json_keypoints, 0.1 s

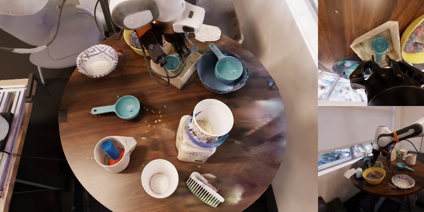R 785 152 62, 27 12 -96, -38 93 1, 46. Camera 669 -330 619, 4 45 -89, 100 -6 1
{"arm": {"points": [752.7, 138.1, 176.9, 797.3, 121.3, 61.9, 772.3, 182.9, 62.4]}}

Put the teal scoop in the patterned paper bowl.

{"arm": {"points": [754.1, 137.9, 168.9, 800.9, 121.4, 54.8, 776.2, 182.4, 54.8]}}
